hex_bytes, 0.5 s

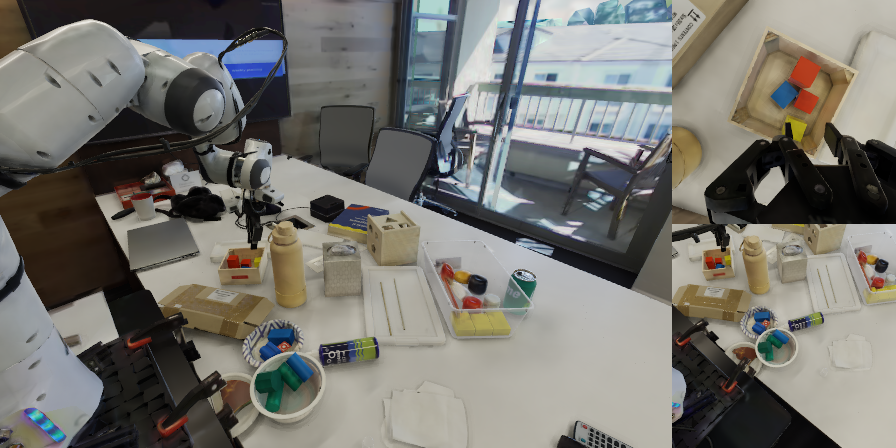R -295 556 947, -19 98 -8, -43 -1 90, 42. Camera 655, -1 46 89, 100 2 0

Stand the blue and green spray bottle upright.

8007F58188027FB7FC866
